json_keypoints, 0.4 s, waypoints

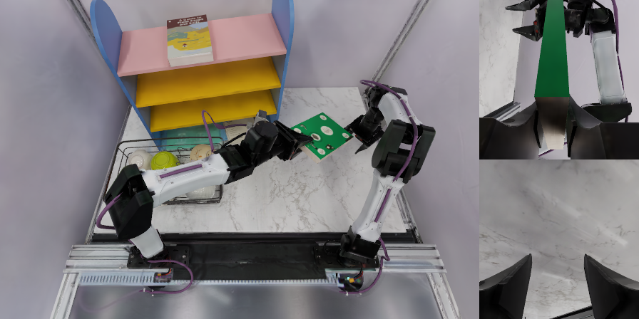R 408 -404 58, 0 -2 -100, -81 -59 1, 60. L 283 -160 275, 60 -74 -30, 17 -25 95, 21. Camera -109 14 859, 50 3 -87, 0 -100 -3
{"right": {"points": [408.1, -401.2, 177.7, 439.8, -380.0, 57.2, 375.8, -427.1, 58.3]}, "left": {"points": [210.9, -71.1, 311.4, 286.8, -164.9, 295.1, 279.7, -154.8, 255.9]}}

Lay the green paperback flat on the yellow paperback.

{"right": {"points": [408.5, -402.6, 176.6, 440.8, -381.2, 56.3, 376.5, -428.7, 57.1]}, "left": {"points": [197.5, -41.4, 359.3, 276.8, -131.0, 342.4, 272.9, -125.0, 315.4]}}
